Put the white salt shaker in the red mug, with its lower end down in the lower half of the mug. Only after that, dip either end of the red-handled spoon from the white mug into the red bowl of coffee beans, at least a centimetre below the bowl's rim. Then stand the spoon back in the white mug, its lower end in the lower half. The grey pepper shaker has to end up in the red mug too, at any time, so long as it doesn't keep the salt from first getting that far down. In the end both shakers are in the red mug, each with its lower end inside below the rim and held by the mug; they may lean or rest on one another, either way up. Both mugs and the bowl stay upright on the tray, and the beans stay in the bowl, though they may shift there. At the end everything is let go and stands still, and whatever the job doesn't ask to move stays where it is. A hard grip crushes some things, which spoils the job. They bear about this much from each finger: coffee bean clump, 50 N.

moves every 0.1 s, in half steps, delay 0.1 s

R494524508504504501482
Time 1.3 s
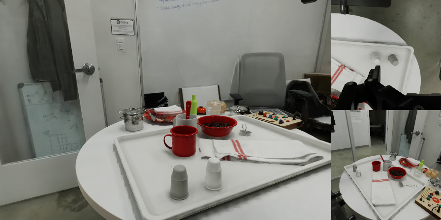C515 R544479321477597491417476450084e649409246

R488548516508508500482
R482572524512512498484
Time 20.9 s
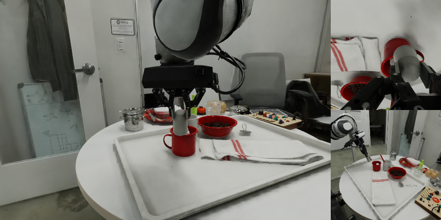C515 R509537375507592540402500518030e567418271

R514482544517504495490
R515482541515504495490e482522483
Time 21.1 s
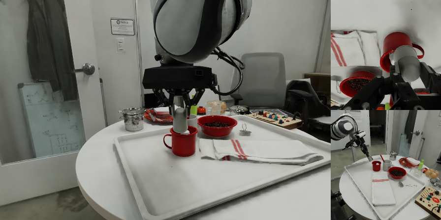C515 R510537378508590543402500518030e566420270

R516484537513504496490
R514484533513504496490
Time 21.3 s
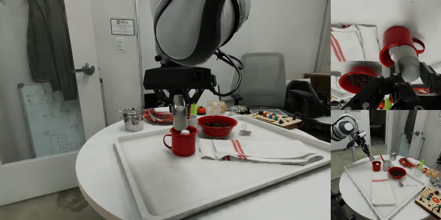C515 R510536380508589546402500518030e564421270

R511486524510504497490
R512492517510504497490
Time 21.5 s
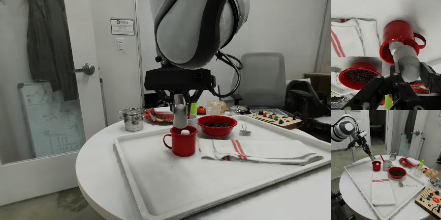C515 R510536383509587548402500518030e563423269

R511498515510504499490
R511502515510506499490
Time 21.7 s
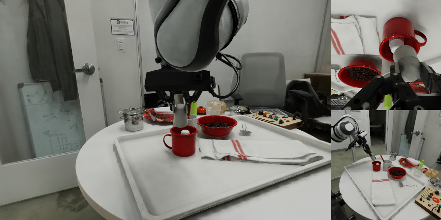C515 R510536384509587549402501518030e562424269

R512504513508506500490
R511502509506506500490
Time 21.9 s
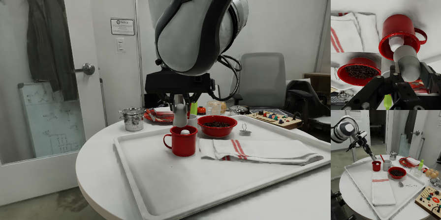C515 R511536385510585552402501517030e561425268

R510500505504506501490
R507498502
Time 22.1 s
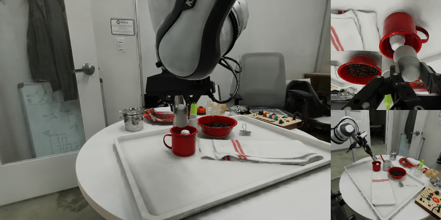C515 R511537386510584553402501518030e560426268

R506496500
R506496498
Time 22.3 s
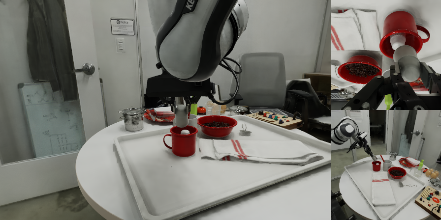C515 R511537386511584553402501518030e560427267

R506496498
R506496498
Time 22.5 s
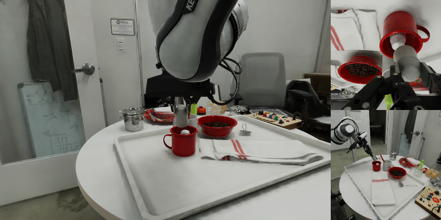C515 R511537386511584554402501518030e560427267

R506496498
R506496498
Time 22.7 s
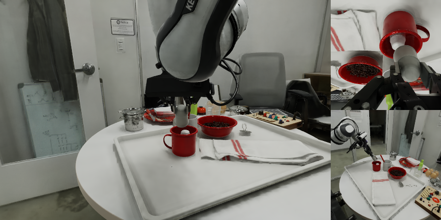C515 R511537386511584554402500519030e560427267

R505496496
R505496496
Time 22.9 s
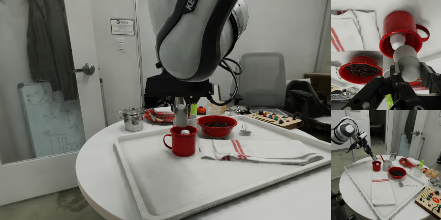C515 R511537386511584554402500520030e560427267

R505498496
R507500496
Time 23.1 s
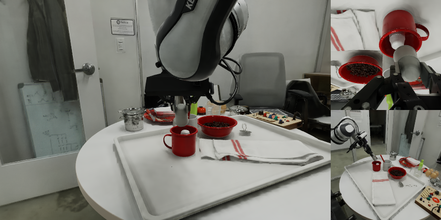C515 R511536386510584554402499520030e560427267

R505502496
R505500496
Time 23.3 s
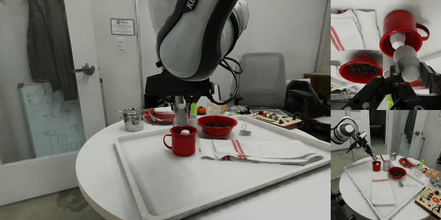C515 R512536386511584554402500520030e560427267

hold
hold
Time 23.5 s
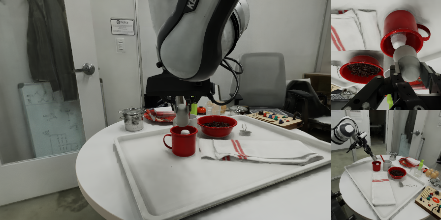C515 R512536386511584554402500520030e560427267

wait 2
R500522500
R501546502
R501560504
R500564508
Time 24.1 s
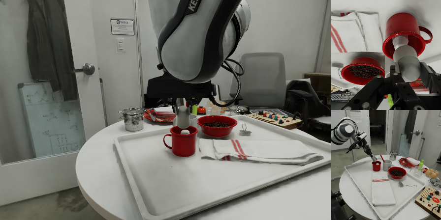C515 R513539385512584553402501520030e560427267

R500556515
R498550515
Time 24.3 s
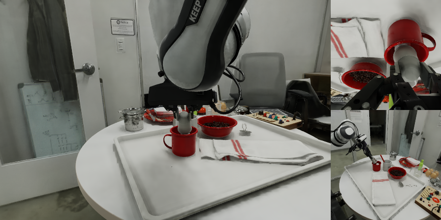C515 R513542384512585552402502520030e559428268

R496536514
R494526514
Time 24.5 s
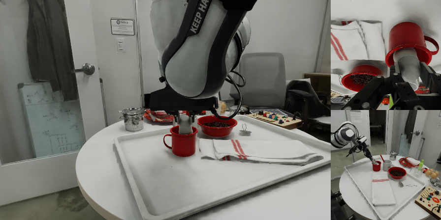C515 R514545384513584552402502520030e558429269

R492518515
R491514513
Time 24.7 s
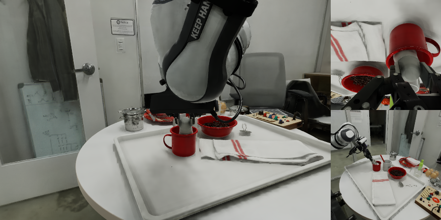C515 R514546384513584552402503520030e557430269

R491514513502498506521
R491514513502498506521
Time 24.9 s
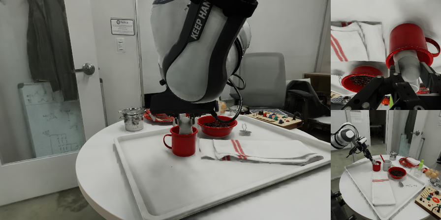C515 R514546384513584552402502520030e557430269

R495512512503498503521
R497508509502498499516
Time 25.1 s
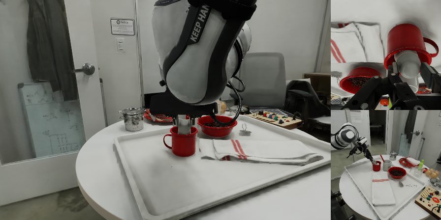C515 R514547385511584553402500520040e557430269

R497482505497494499508
R494458500492490500500
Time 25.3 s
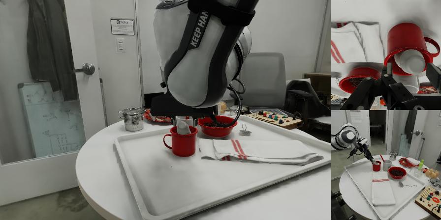C515 R514548386511584553402500520052e556431270

R503426524484484503500
R516400545476480503500
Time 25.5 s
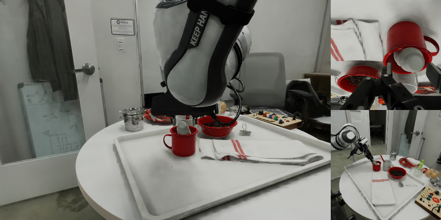C515 R513546387510584553402501518052e557430271

R527398561470480505500
R533404565468480504500
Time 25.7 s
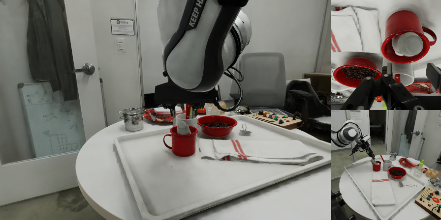C515 R514540391507585552401501513052e560426274

R528422550471484503500e576424583
R516442531476486503500
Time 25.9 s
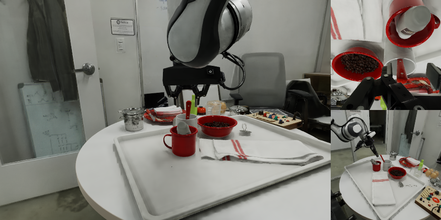C515 R517534399505588547400500509052e564420282

R503468503482490501500
R496488487487492498500
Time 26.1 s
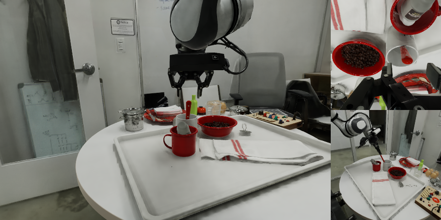C515 R519529403502590543400499507052e568416286

R494498479491494497500
R496500480492496496500
